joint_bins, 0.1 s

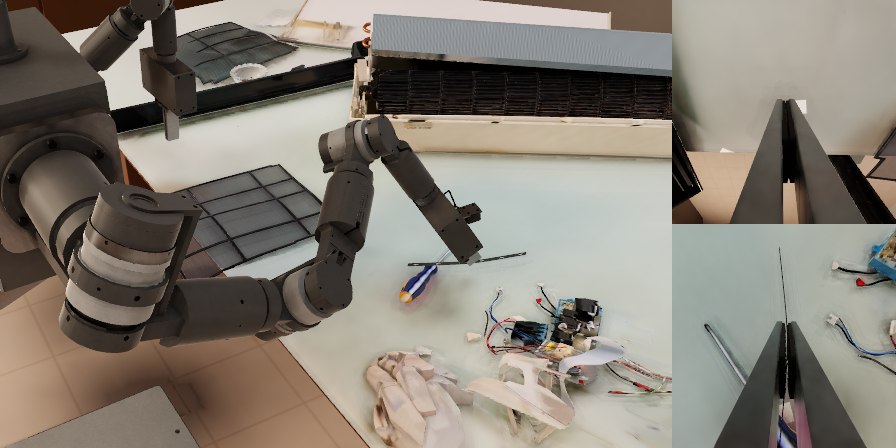R joints 154 -101 39 53 13 -87 -121, 612 -231 52, 53 -12 -84, -23 -97 0, 1. L joints -120 -75 112 -115 -35 135 -42, 364 418 50, -4 0 -100, 5 -100 0, 0. Camera -180 -1076 898, 44 70 -57, 85 -53 0

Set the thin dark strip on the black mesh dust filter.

128 128 128 128 128 129 128 0 128 128 128 128 128 128 128 0
